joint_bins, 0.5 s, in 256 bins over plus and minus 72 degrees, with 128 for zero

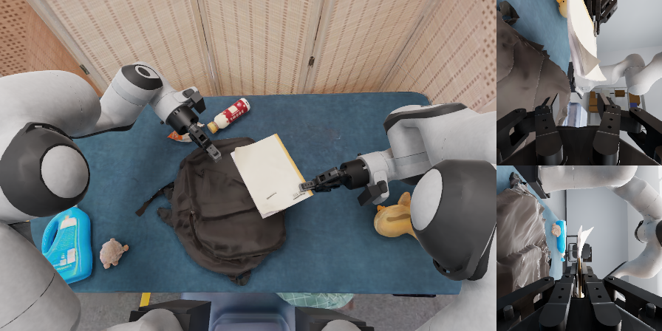R joints -6 27 -12 -128 60 75 65, 390 -140 180, -29 96 -5, 0 5 100, 5. L joints 22 40 -20 -96 -35 76 15, 474 112 188, -66 -71 -27, -26 -11 96, 47. Camera 149 -22 856, 40 5 -91, 5 -100 -4

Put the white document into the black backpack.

137 150 141 168 107 108 135 0 140 132 134 116 120 115 126 141
